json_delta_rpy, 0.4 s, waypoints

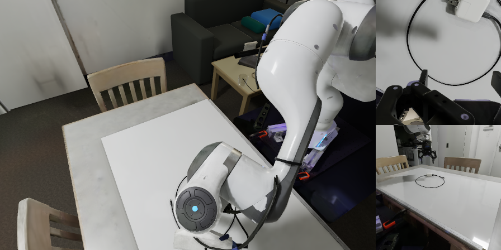R 584 86 131, -30 -29 -91, 78 -62 -6, 88. Camera 759 296 788, -32 -60 -74, -88 47 0

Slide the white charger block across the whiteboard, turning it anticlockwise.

{"arm": {"position": {"x": 70.0, "y": 28.7, "z": -32.2}, "rotation": {"roll": -4.2, "pitch": -1.2, "yaw": -15.3}}}
